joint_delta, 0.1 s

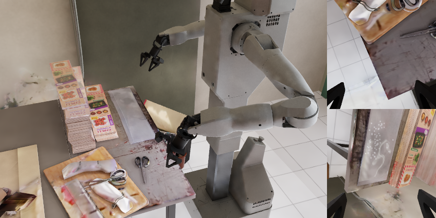R joints 58 -46 -40 120 35 18 40, 343 -509 204, 61 19 -77, 73 23 64, 89. L joints 4 80 -19 -110 76 53 -1, 521 426 250, 41 -17 -90, -39 -92 0, 89. Torso joints -147. Base. Head 3 57. Camera 933 1533 1321, -27 -78 -56, -94 33 0

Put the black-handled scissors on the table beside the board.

B510499500
